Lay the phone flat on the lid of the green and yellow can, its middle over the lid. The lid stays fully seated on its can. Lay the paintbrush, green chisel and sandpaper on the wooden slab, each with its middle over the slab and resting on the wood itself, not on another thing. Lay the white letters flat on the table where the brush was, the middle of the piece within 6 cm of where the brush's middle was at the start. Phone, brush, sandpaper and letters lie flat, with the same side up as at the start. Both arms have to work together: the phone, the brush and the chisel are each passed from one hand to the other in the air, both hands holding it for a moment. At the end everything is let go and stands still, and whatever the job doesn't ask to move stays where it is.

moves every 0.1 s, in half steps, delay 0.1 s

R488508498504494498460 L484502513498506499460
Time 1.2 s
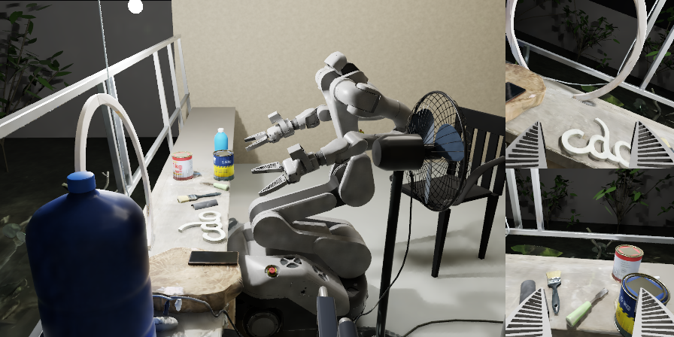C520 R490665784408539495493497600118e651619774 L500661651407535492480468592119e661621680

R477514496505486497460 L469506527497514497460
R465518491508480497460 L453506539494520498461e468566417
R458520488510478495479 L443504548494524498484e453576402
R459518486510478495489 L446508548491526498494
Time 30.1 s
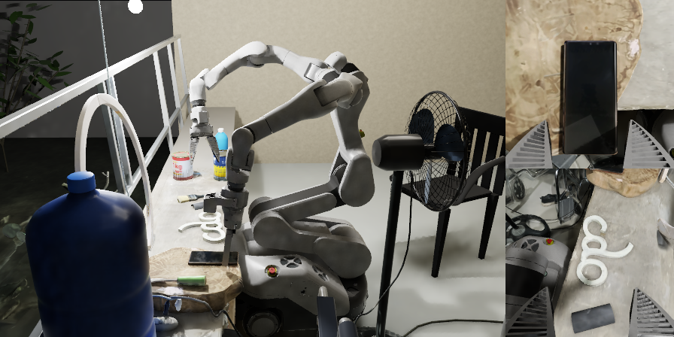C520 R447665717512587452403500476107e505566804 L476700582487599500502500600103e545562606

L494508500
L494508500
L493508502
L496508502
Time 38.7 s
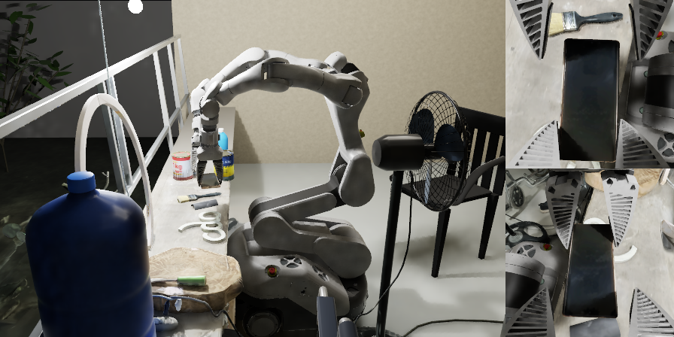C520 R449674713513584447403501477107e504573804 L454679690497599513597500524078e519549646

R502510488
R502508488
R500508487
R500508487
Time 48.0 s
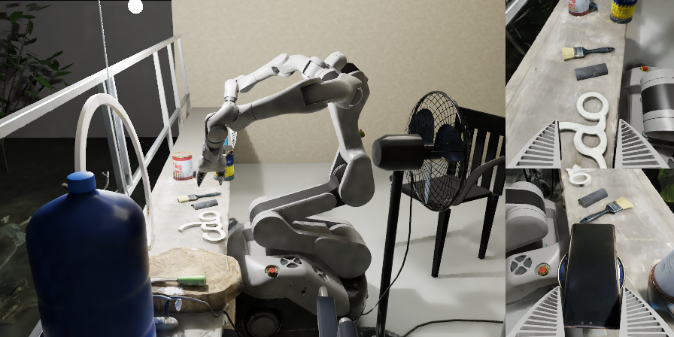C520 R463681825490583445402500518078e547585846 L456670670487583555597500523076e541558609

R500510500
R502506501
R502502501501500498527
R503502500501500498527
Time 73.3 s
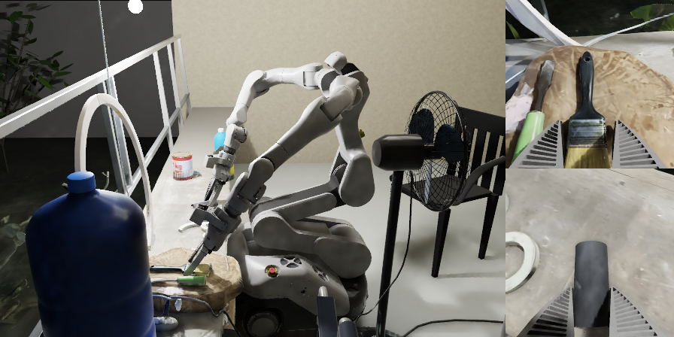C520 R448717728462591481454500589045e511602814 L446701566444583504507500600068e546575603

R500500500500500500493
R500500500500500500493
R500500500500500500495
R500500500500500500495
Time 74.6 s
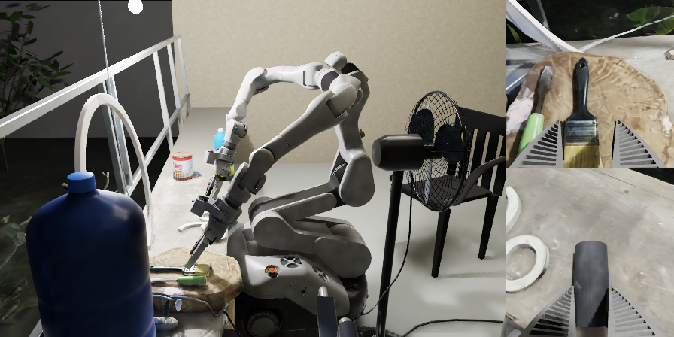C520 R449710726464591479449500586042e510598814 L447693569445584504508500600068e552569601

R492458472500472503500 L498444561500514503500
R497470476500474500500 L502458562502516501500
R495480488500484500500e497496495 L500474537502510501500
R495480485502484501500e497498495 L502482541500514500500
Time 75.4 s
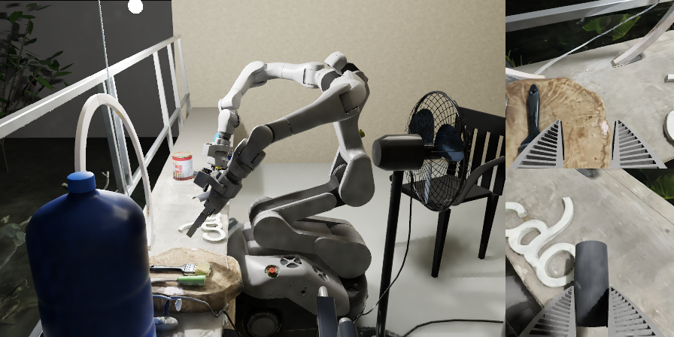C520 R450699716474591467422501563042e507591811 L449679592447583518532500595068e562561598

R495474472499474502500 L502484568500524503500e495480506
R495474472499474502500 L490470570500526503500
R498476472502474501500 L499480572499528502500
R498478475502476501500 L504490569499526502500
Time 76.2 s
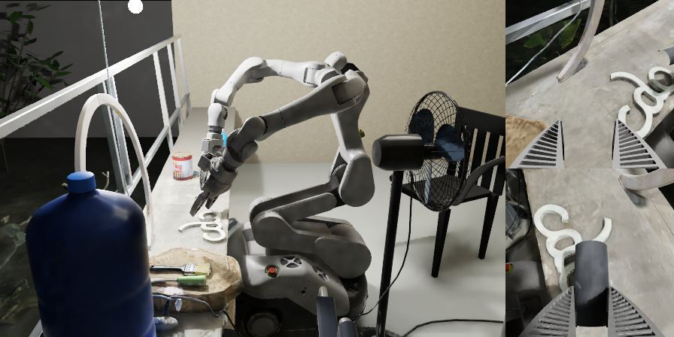C520 R450691704488591459404500529042e503585802 L451675620457583536563500577068e559556601

R503482469500474500500 L507494572500528500500
R495478469499474502500 L507494569500528500500
R496476468500474500500 L508496570500526500500
R496476468502474501500 L509496573500528500500
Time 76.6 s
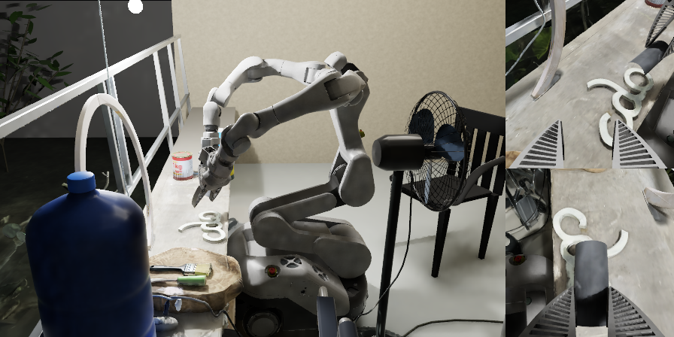C520 R451688698497591458400501510042e501584796 L452673634464583543576500565068e554554604

R496476468500474503500 L508496570500528500500
R496478468499474502500 L507496569500526500500e476502513
R496478468499474502500 L508496570500526500500e474504512
R498480469499476502500 L514504567498526499500
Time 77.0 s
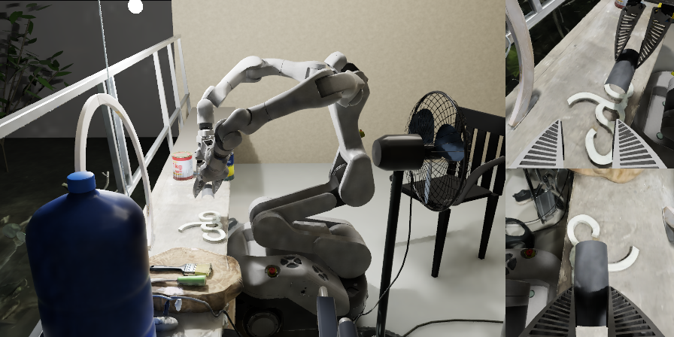C520 R451685693505591458400501491042e499583789 L453671649472582549587500549068e549553607

R500486476500482500500e498512472 L511502562498524499500
R500492484500490500500e498514480 L509500555500522500500
R502496488498494499500 L506500542500518500500
R499496492500494500500 L505500534500514500500
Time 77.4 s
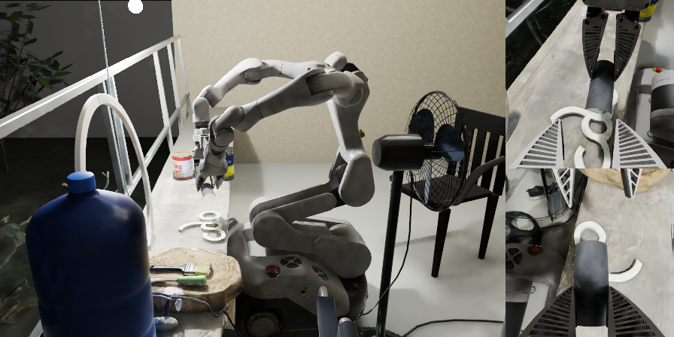C520 R451682689509591459402500479042e499584784 L454670661480583553594500535068e543552610

R498494490499494502500 L504500527500512500500
R501496493 L503500515500508500500
R500498497 L502500513
L502500513500506500500
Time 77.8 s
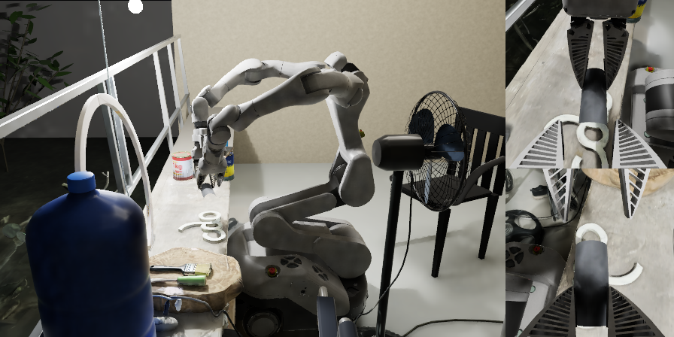C520 R451682688510591459403500476042e499585783 L455670666484583554596500529068e541552612

L501500514500506500500
L502500513500506500500
L502500513
L501500511500506500500
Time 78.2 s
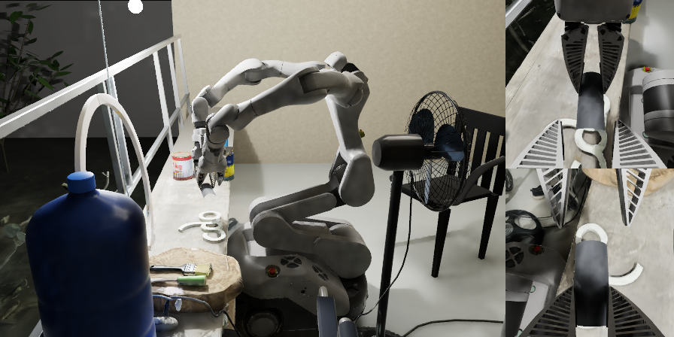C520 R451682688510591459403500476042e499585783 L455670668485583554596500526068e539552613

L501500511500506500500
L500500506e500508497
Le502508494
L505508497
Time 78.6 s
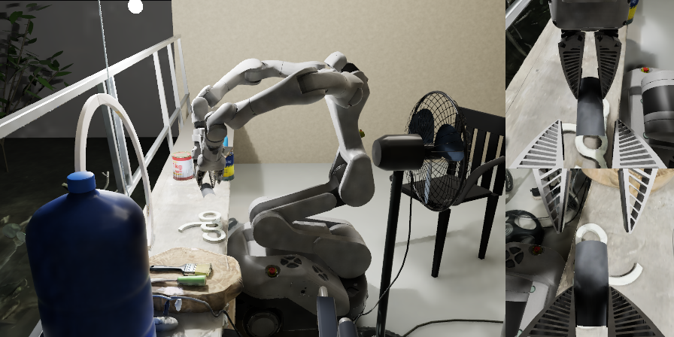C520 R451682688510591459403500476042e499585783 L455669670486583555597501524068e539552614

L507506498
L504504498
hold
hold
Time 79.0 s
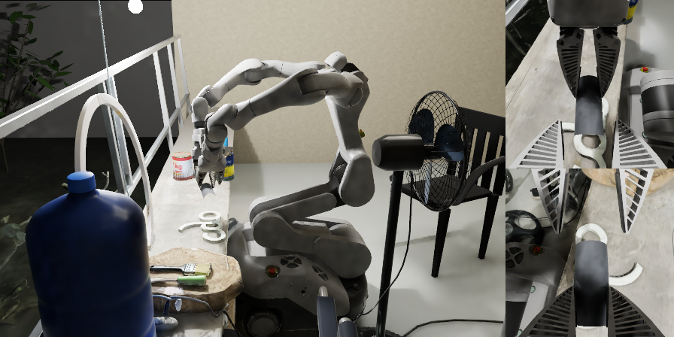C520 R451682688510591459403500476042e499585783 L455670670487583555597500524068e539553614

hold
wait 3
L498512509
L496524517
L495534525
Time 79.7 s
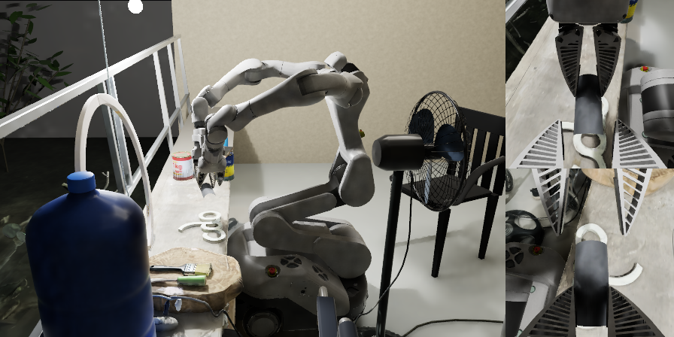C520 R451682688510591459403500476041e499585783 L455672671487583554597500524068e538554614

L494534526
L496530523
L496522520
L497514516
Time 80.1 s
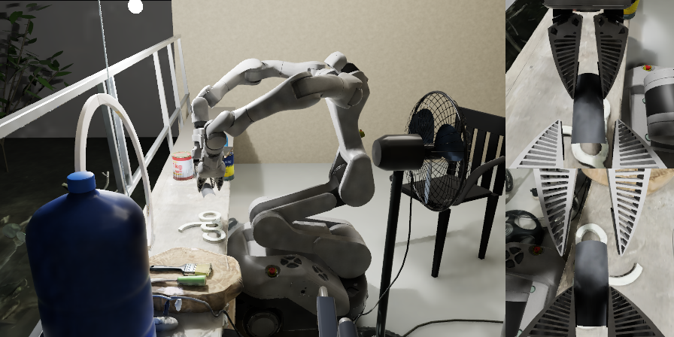C520 R451682688510591459403500476041e499585783 L454678674487583554597500524068e534556616

L497512513
L495510512
L495510512
L497508510
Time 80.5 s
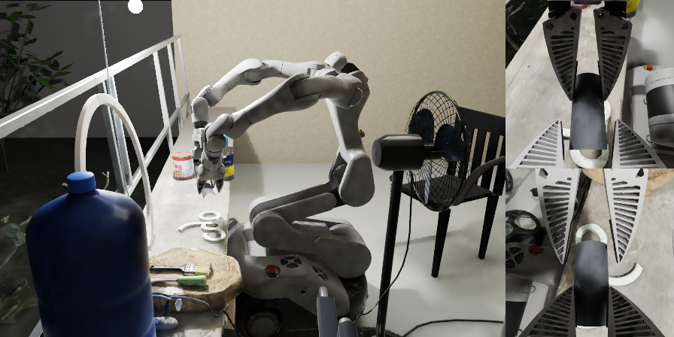C520 R451682688510591459403500476041e499585783 L454681676487583554597500523068e533558617

L497506510
L497504510
L498504509
L498504509
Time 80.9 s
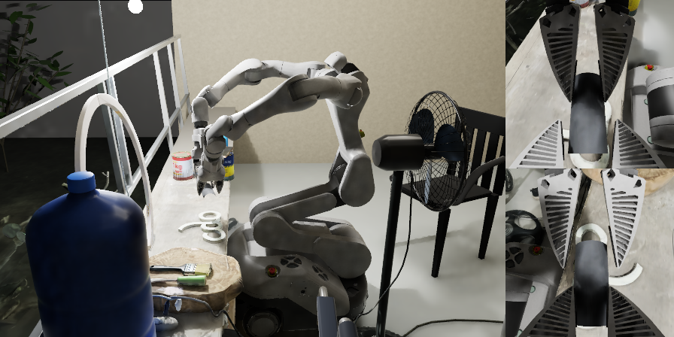C520 R451682688510591459403500476041e499585783 L454683677487583554597500523068e532559618

L496502507502500501495
L496498507502500501495
L496498505500500500493
L496498505500500500493
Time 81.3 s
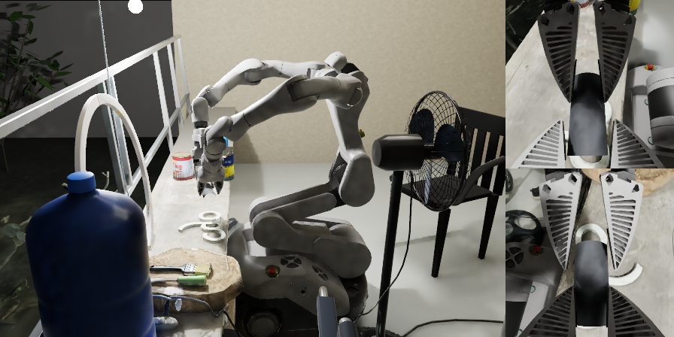C520 R451682688510591459403500476041e499585783 L454683678487583554597500523063e532559618

L499498504500500500493e504504495
L500498503500500500493e505504494
L504504498500500500493
L503502500500500500493
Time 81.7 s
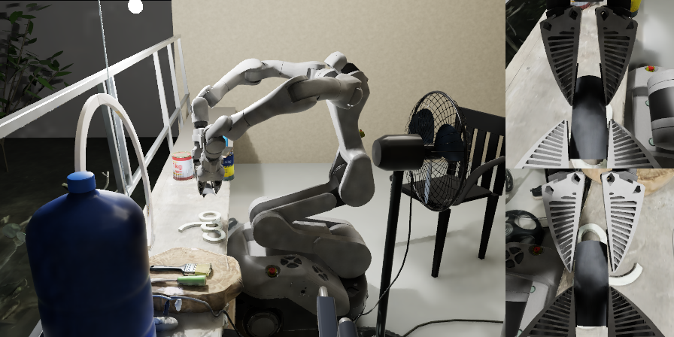C520 R451682688510591459403500476041e499585783 L453683678487583555597500523051e532560617

L500500500500500500493
L499498502500500500493
L499498502500500500493
L500498500500500500495
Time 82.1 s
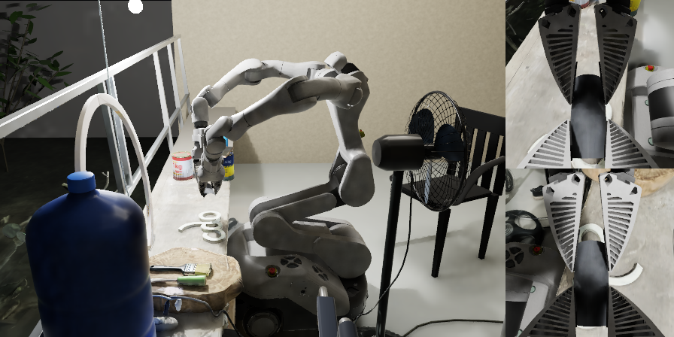C520 R451682688510591459403500476041e499585783 L454683678487583554597500523046e532560617

L500500500500500500495
L499500502500500500507
hold
hold
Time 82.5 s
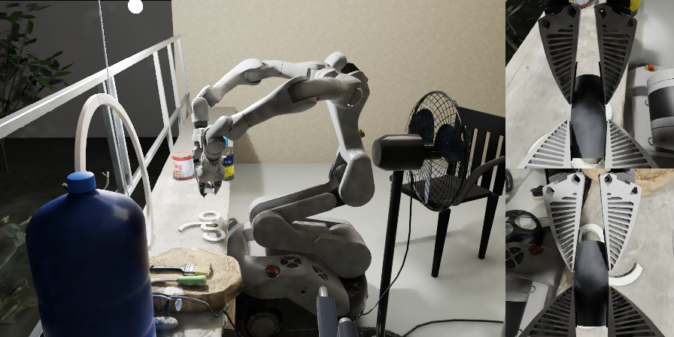C520 R451682688510591459403500476041e499585783 L454683678487583554597500524045e532560617

hold
R500500500500500500539
R500500500500500500539
R501500498500500500523
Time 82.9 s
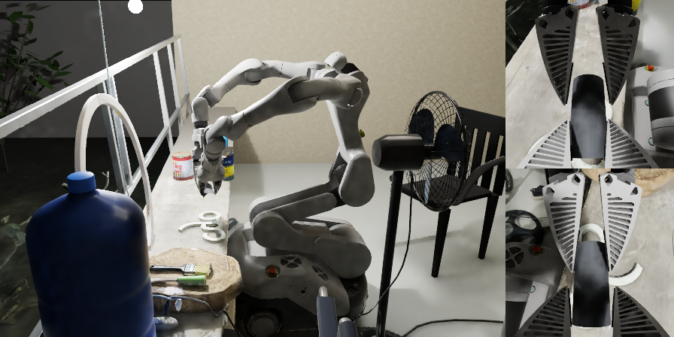C520 R451682688510591459403500476066e499585783 L453683678487583554597500523045e532560617

R500500500500500500505
hold
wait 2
L504500480
L508500460
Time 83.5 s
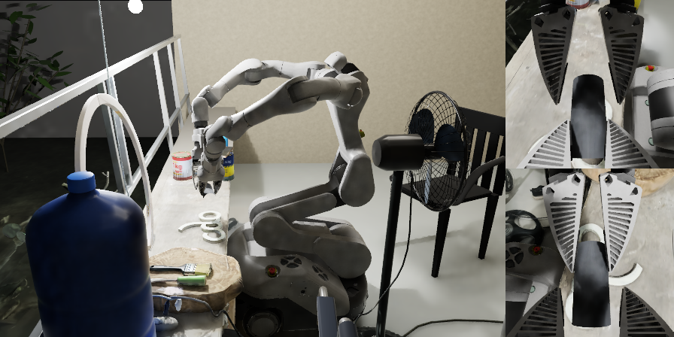C520 R451682688510591459403500476079e499585783 L454683678487583554597500523045e532560617

L505500439
L500498429
L500498423
L501500453e516514482
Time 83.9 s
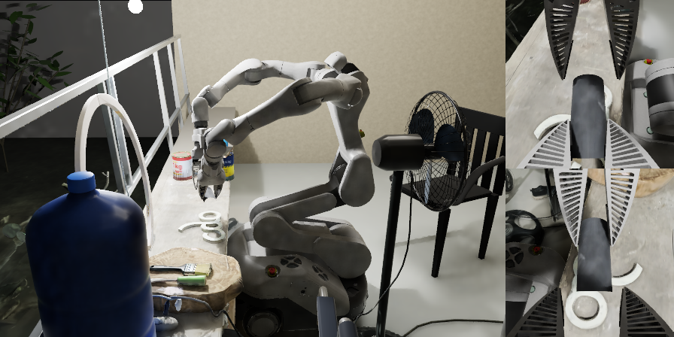C520 R451682688510591459403500476079e499585783 L455683666487583555597500523045e535561614

L498504453500488500500e524512475
L498508435500478500500
L496506431500478500500
R499494504500506500500 L489500433500472500500
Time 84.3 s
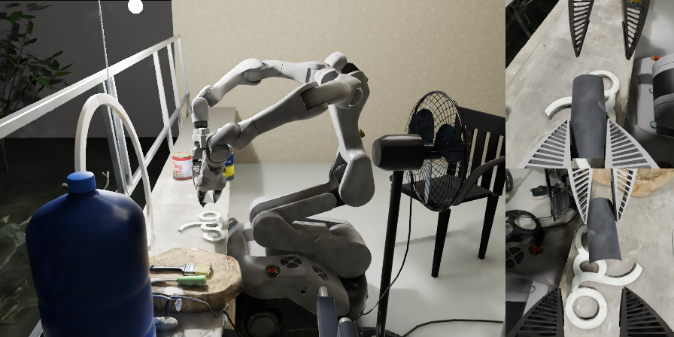C520 R451682688510591459403500476079e499585783 L454683655482583553595500532045e540563609

R495488509498510499500 L486502427500462500500
R485512524497518500495 L486502427500460500500
R479540534497526500495 L487500429500460500500
R492536528498518499493 L492498457500476500500
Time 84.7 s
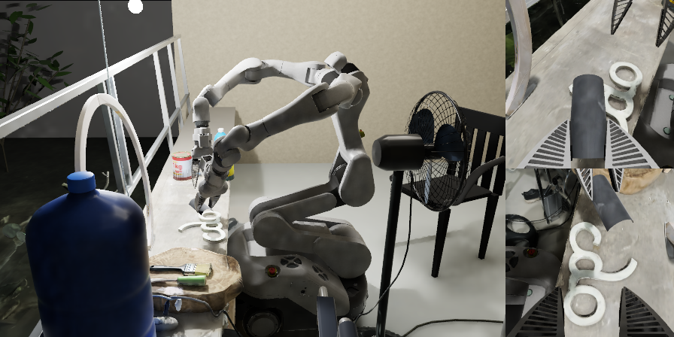C520 R449683691505590457401499486076e499585787 L451684641469583547584500555045e547563604

R494540526498518499493 L494498461500480500500
R487552531496524499493 L489500448499472502500
R491550529497520497493 L492502454499474502500
R491550529497522497493 L491502453500472500500
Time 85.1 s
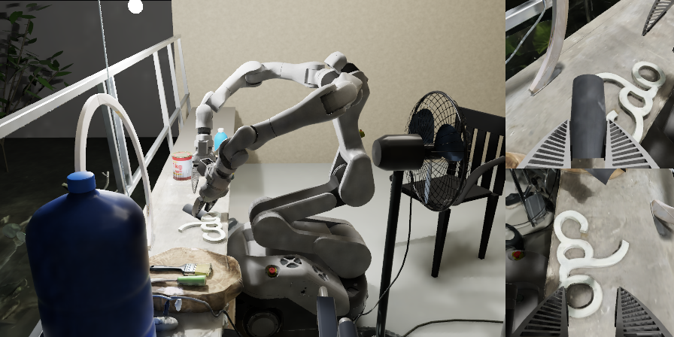C520 R446692696499589455400499500065e501589793 L449684631461583540572500569046e552563602

R487556531497526497493 L488504440500466500500
R496544526500518497493e512538520 L494502458500478500500
R500528516498510499493e510532513 L491498458500478500500
R499530517500510500493 L484500439500466500500
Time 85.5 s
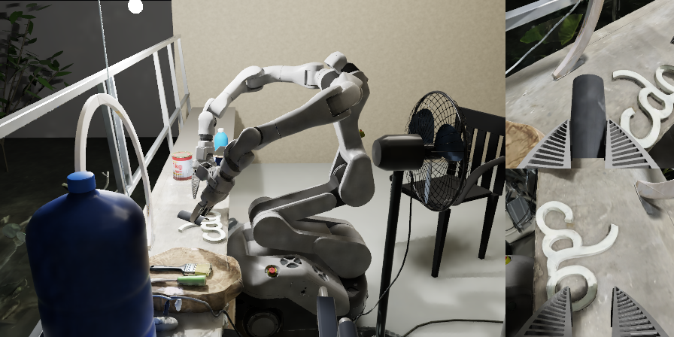C520 R444700700494588453401500514053e502596797 L447685622454583532558500582046e556564600

R498520514500506500493 L483502428500460500500
R503506503 L484504426500460500500
L487508426500462500500
L489510427498462499500
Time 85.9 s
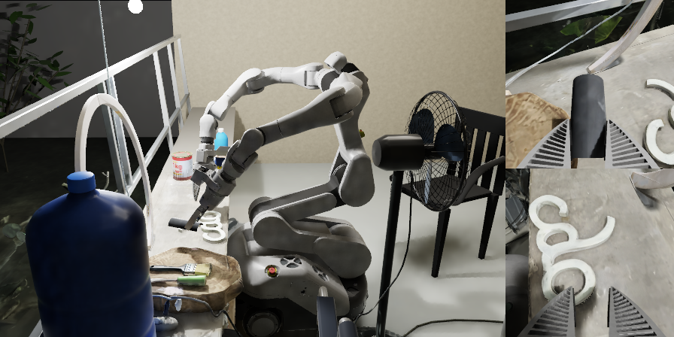C520 R443703703492588454401500517045e503598799 L443685608447582519533500594046e558565599

L489512430498462499500
L489512438498466499500
L494510455498478499500
L496512465498482499500
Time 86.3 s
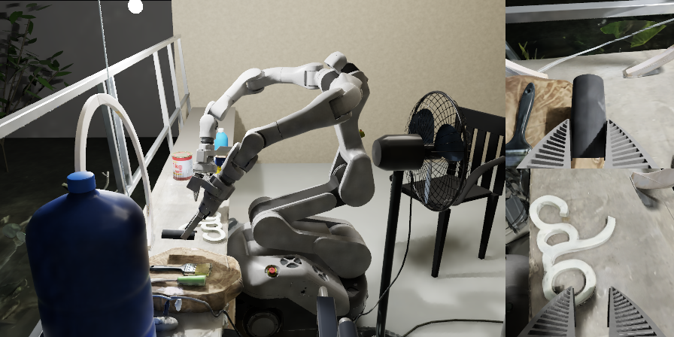C520 R443703703492588453401500517045e503598799 L440686595444583505508500600046e557566599

L496512468500482500500
L494510474500486500500
L494506476499488502500e484494507
L493504481499490502500
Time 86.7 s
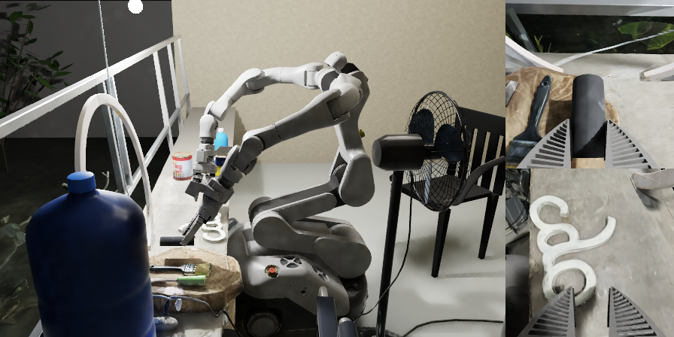C520 R444703702492588453401500517045e503598799 L440690589445583499497499600046e555566600

L483488486497494503500
L489498491499494502500
L495506493500494500500
L497508492500494500500
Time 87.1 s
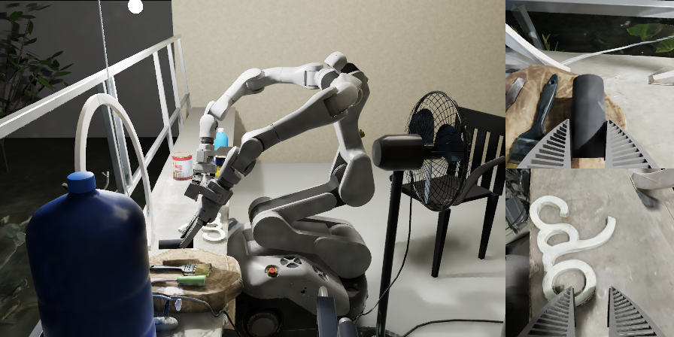C520 R444703702492588453401500517045e503598799 L439690587444583496492500600046e553566601

L497508492499492502500
L497508492499492502500
L498506499
hold
